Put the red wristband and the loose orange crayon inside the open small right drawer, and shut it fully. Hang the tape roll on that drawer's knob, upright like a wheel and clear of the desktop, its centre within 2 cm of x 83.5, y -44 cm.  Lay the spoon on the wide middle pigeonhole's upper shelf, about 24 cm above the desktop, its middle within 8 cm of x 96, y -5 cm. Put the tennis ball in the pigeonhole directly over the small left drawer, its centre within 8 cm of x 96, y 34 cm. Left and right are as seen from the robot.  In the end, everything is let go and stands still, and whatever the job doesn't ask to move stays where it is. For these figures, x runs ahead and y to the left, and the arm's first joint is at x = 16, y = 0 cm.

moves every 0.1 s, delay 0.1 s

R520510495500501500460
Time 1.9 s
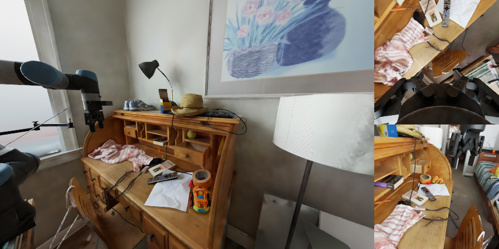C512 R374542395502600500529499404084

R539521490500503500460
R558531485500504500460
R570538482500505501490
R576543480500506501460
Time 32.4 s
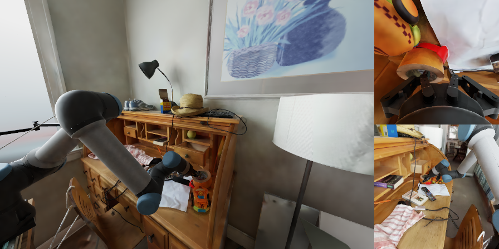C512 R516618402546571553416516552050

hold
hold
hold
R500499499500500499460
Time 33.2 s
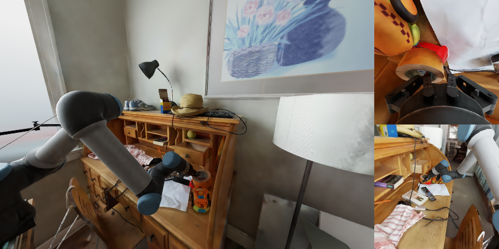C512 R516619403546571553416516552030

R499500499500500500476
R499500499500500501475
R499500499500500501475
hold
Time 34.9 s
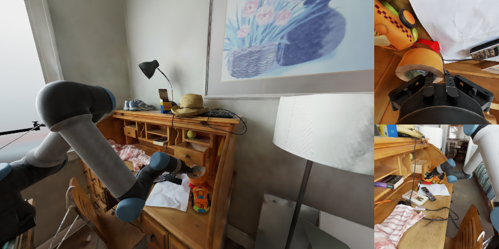C512 R505607398550562560417515553024

R415472467489500506490
R412473468492500504490
R410474473495500502490
R408475478
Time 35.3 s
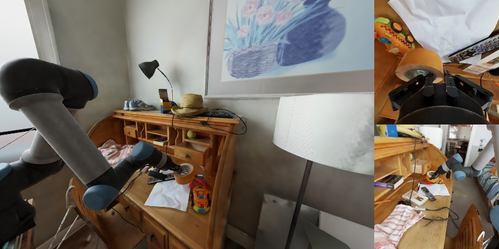C512 R485600391546570554416516552024

R407479489499500502490
R406483500
R407488514500499503490
R409492526500499503490
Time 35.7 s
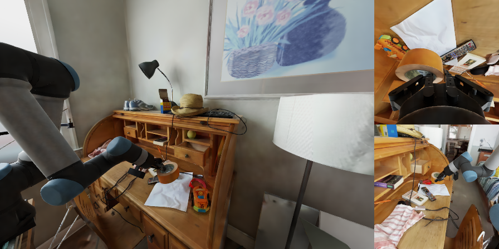C512 R463596387545572553416515552024

R411495535500498504490
R412497540500498504490
R412498543500498505490
R412498544500498505490
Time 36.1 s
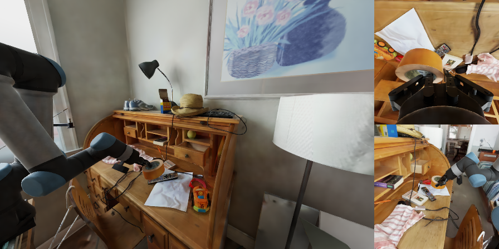C512 R441595394542574553415512551024

R412498545500499505490
R412499545500499505490
R412499546500499505490
R412499546500499505490
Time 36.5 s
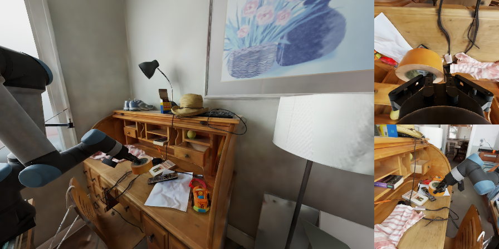C512 R420595404537576554413508550024

R412499545500498504490
R412499545500498504490
R413501545500498504490
R413504545500499504490
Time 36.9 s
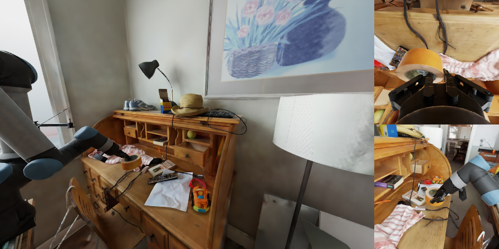C512 R399595415533577554413504548024

R416515545500499504490
R419525544500499503490
R425540542
R431551540
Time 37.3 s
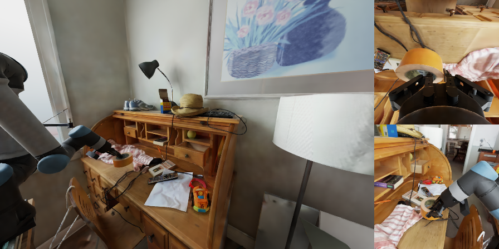C512 R378599425530579554412501547024

R445553533
R457552527
R472544518
R483537512
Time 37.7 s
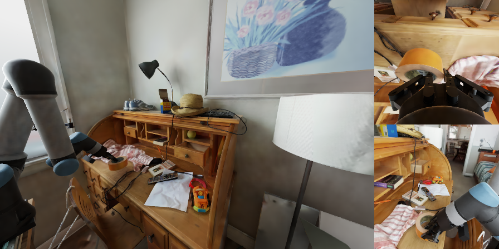C512 R364611433529579554412501547024

R491525507
R496516505
R499508503
R500503503
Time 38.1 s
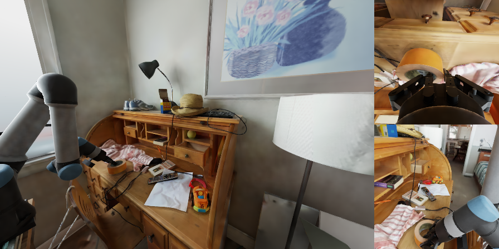C512 R361618434529579554412501547024

R500501503
R501500503
R501500502
R501499502
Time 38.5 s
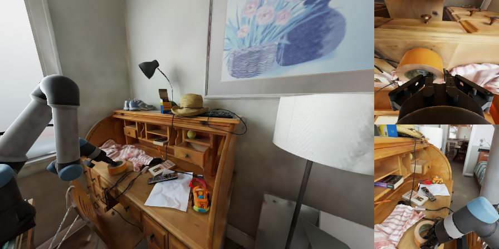C512 R361619435529579554412501547024

hold
hold
hold
hold
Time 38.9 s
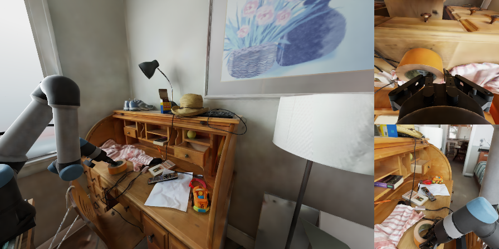C512 R361619435530579554412501547024

hold
R499500499500500500514
R500500499500500500513
R500500499500500500513
R500500499500500500513
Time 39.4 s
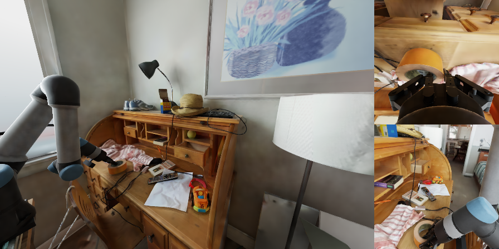C512 R361619435529579554412501547026

R500500499500500500509
hold
hold
hold
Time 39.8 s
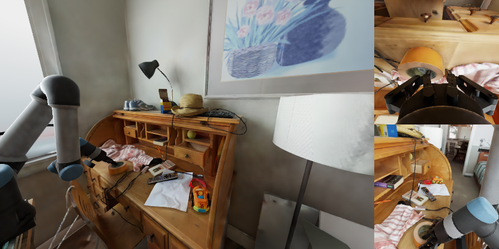C512 R361619435530579554412501547037

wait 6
R498484498
R497468495
R509456488499500501500
R522449482
R541452475497499502500
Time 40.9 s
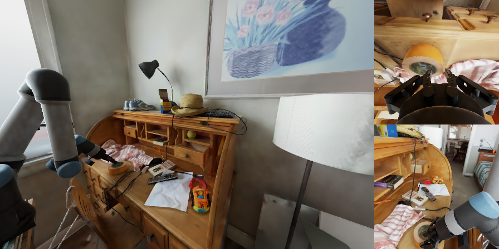C512 R361614434529579554412501547037

R556457470497499502500
R567462466496498503500
R573466464496498503500
R577469463496498503500
